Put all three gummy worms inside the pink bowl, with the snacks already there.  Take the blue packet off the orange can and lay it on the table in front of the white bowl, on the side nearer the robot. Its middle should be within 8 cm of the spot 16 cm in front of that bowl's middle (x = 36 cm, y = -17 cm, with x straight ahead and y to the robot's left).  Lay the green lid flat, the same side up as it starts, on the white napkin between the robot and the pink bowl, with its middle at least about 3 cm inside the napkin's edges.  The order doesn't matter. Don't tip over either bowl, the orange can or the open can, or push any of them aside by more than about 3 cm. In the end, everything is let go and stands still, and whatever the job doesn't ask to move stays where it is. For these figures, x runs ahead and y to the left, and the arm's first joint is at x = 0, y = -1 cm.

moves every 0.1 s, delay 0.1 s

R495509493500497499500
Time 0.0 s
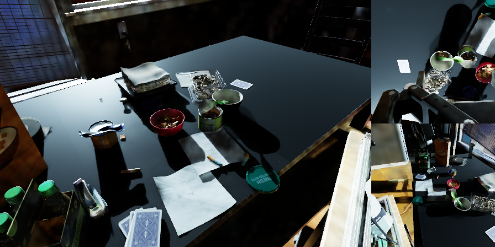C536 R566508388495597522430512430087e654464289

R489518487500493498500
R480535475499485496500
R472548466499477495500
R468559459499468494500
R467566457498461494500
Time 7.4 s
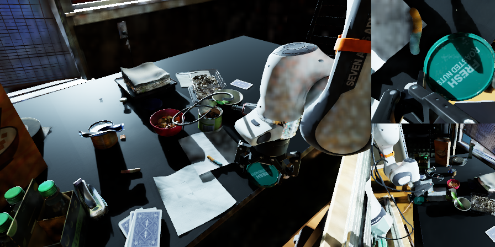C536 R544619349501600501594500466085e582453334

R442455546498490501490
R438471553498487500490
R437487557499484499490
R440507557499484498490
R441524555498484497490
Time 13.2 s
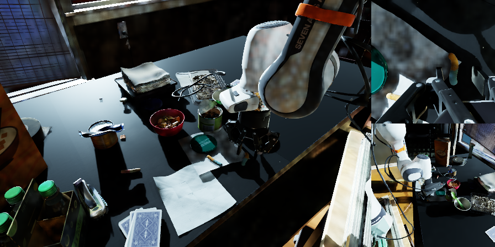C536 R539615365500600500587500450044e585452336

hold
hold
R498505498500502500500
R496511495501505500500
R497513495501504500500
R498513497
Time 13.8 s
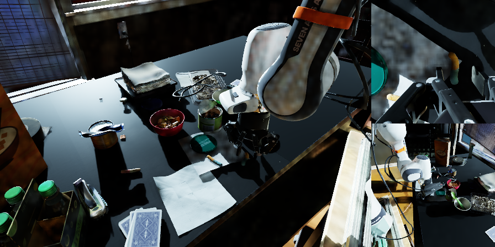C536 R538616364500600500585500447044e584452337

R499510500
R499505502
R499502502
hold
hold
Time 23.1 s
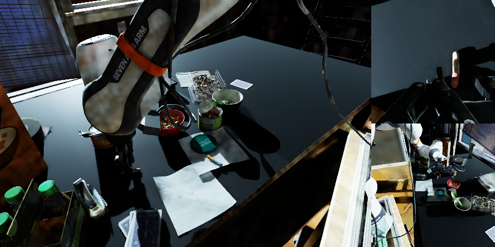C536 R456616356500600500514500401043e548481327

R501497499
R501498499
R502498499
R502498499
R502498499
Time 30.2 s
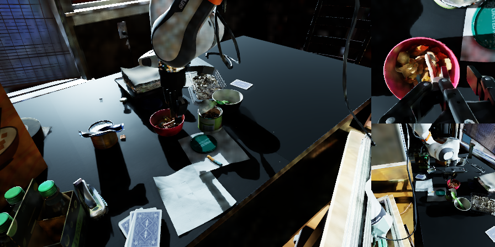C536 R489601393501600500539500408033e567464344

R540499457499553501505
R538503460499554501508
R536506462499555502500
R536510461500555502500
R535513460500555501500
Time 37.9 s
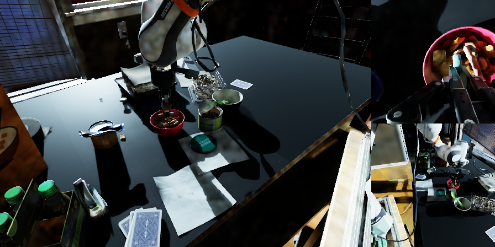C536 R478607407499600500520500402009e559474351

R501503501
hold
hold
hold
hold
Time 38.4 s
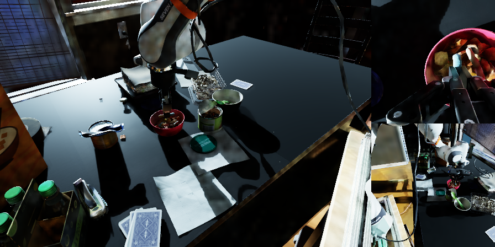C536 R478608408500600500521500402009e559475352

hold
hold
R501499499500501500519
R501499499500501500519
R495489496500500500518
R488480493500500500509
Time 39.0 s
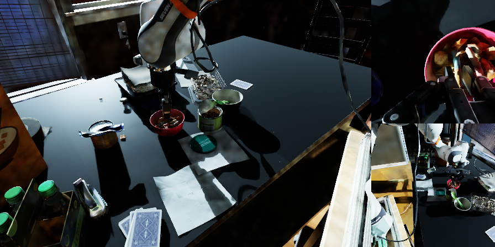C536 R478608408500600500521500402023e559475352

R469470481500497500520
R453463471500494500519
R439464461500491500539
R431470457501489500529
R433485461501490500520
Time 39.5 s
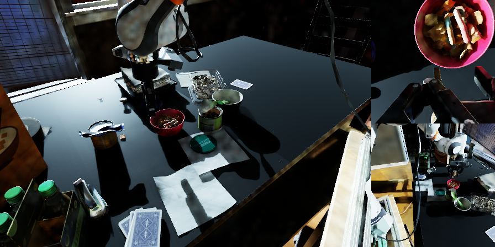C536 R464597399500600499529499404055e557475349

R436501468501491499511
R452517481501495499500
R465526491
R479524499
R488516502
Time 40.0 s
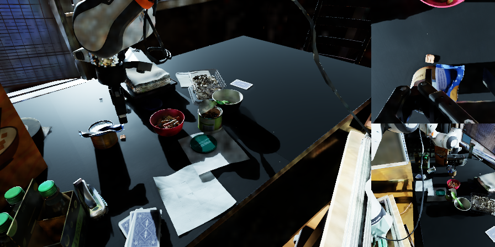C536 R447595387500600499538499408070e550483347

R492507502
R494501501
R496499500
R497500500
R498502500
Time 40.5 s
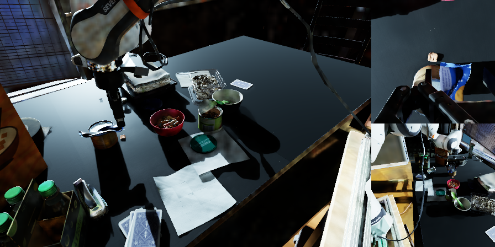C536 R445598388500600499538499408070e548486347

R498503499
R499503499
R499502499
hold
hold
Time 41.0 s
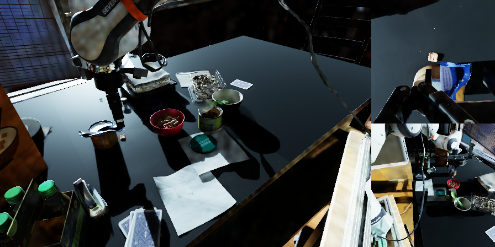C536 R444599388500600499538499407070e548487347

hold
hold
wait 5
R501509499500501500500
R502518500500503500500
R502522500
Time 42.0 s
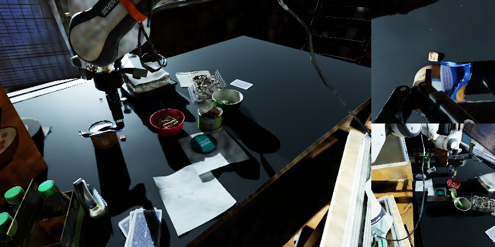C536 R444599388501600500537499407070e547487347

R501522500
R498515501
R496509501
R495503502501500503500
R495500502501500503500
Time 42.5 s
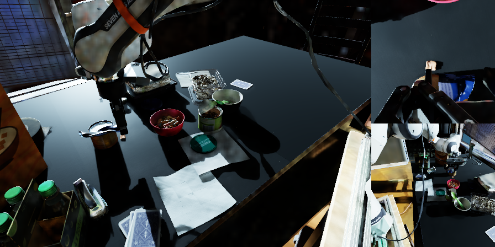C536 R446605387503600499536498407070e546490347

R495500501501500503500
R495500501501500503500
R495500501501500503460
R496500502501500503460
R497501501500500502460
R500501500500500501460
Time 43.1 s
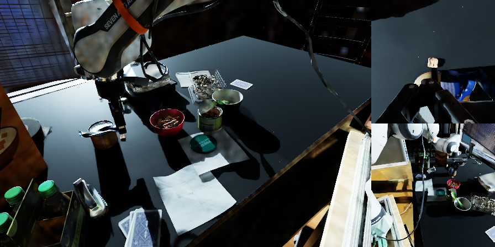C536 R445604388501600500536500407051e546490347

R501502500500500501460
R501502499500500501460
R502502499500500500460
R502502499499500500460
R502501499
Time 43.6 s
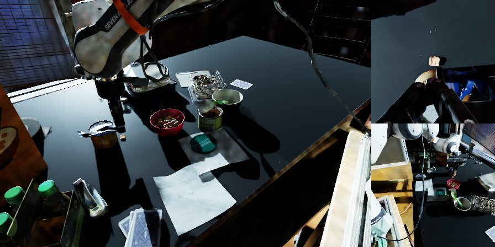C536 R444604388500600500536500407044e546489347

R502501499
R502501499
R502501499
R510492496
R518484493
R542477487
R562470483
R580467481
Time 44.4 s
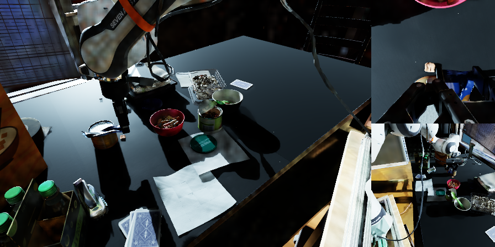C536 R449604387500600500535500406044e550484346

R593466481
R601469485
R604473489
R603477495501497501490
R601480499501497501490
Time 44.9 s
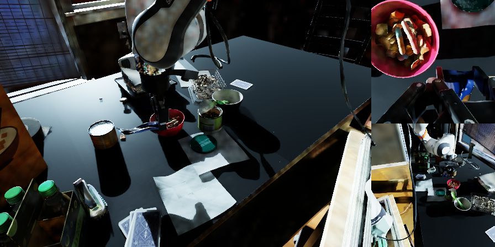C536 R481598382501600499533498406044e567464343

R598483504501497502490
R595484508501497502490
R592487513502497502490
R589488517502497502490
R586491522502497503490
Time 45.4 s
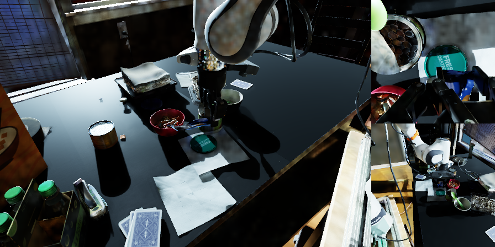C536 R518598385502600499533498406043e588452340

R583493526501497503490
R580497531501497503490
R578500536502497503490
R575505541502497502490
R572509545502497502490
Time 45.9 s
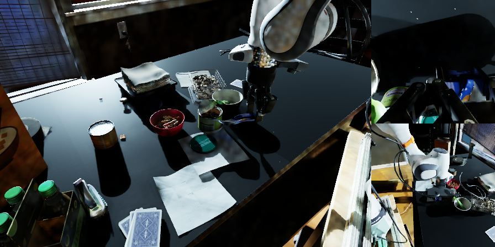C536 R551601394502600498533498406043e602448341

R566516548502497502490
R561524551502497501490
R546531546502497500490
R534535542501497499490
R517533534501497499490
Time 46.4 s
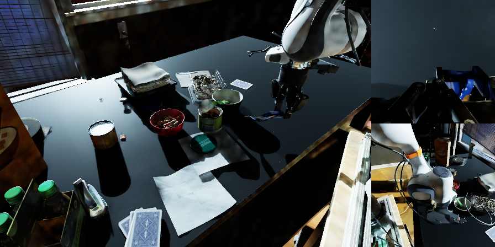C536 R577609406499600499533499406043e603449347

R504530529501497499490
R496520524501497500490
R492512521
R491505519
R492501519
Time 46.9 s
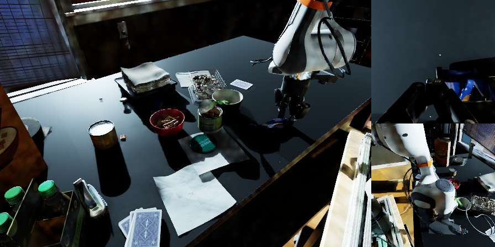C536 R582618410501600499534498406043e595455357

R492499518
R493499518
R493499518
R493500518
R492500518
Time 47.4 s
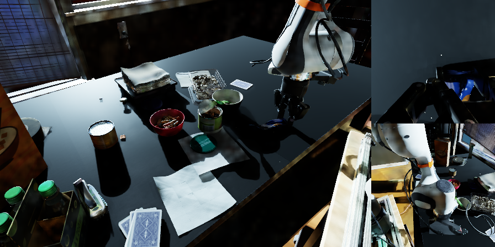C536 R582619410501600499534498406043e595455358

R492499518
R492499517
R493499517
R493498517
R494499515
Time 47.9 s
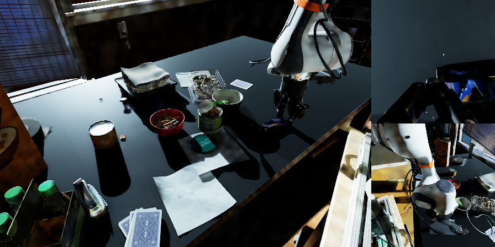C536 R581619411501600499535499406043e595456359

R496500510
R498501504
hold
R500500497
R500499497
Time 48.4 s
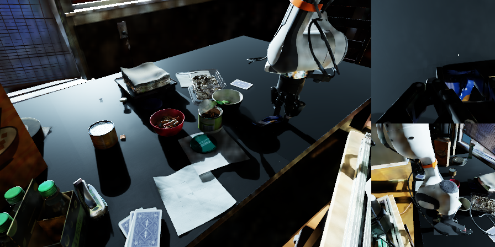C536 R580619415500600501536501407043e594457360

R500498498
R500498498
R500498498
R499498498
R499498499
R499498499
R499498500
R500498500500500500518
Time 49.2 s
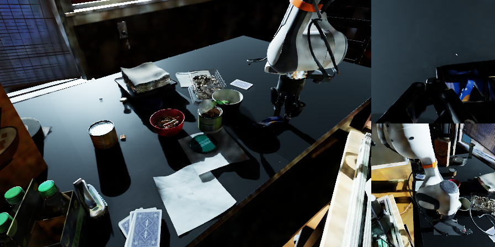C536 R580619414500600500536500407043e594456360

R500497500500500500518
R500484500500500500518
R500471500500500500512
R499451503500501500520
R496435504501502500518
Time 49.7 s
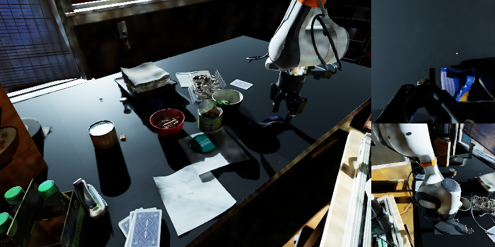C536 R580615415500600499537499407062e597454357

R494436506501502501526
R492443507501502501518
R495464503501502501508
R497483501
R499497499
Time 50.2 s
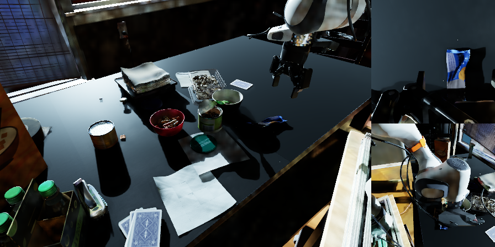C536 R578595419498600500537500407087e610447343

R500504498
R501505498500502497500
R501505499500502497500
R501505499
R501505500
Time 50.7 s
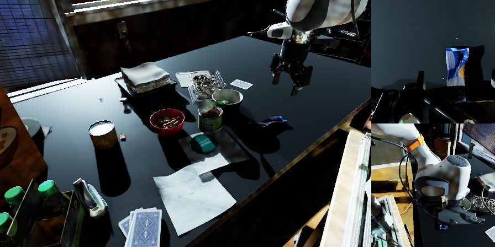C536 R578594419499600500536500407087e612447342

R501503501
R501502502
R500500503
R499499503
R499499503
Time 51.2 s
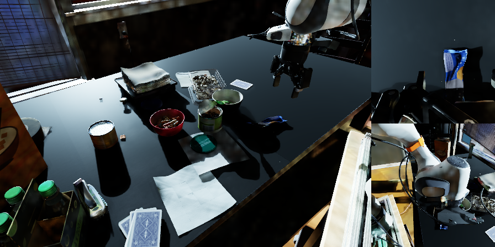C536 R578595418501600499535499406087e611447343

R499499503
R499499503
R499499502
hold
hold
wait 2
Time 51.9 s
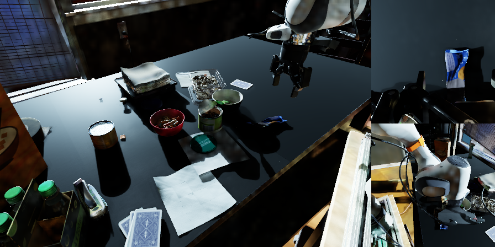C536 R578595419501600500535499406087e611447343

hold
hold
hold
hold
hold
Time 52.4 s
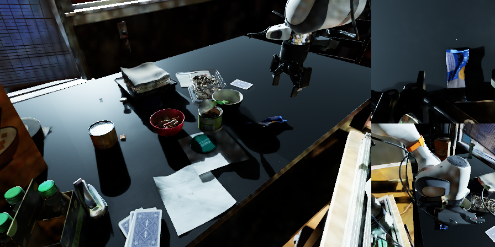C536 R578595419500600500535500406087e611447343

done
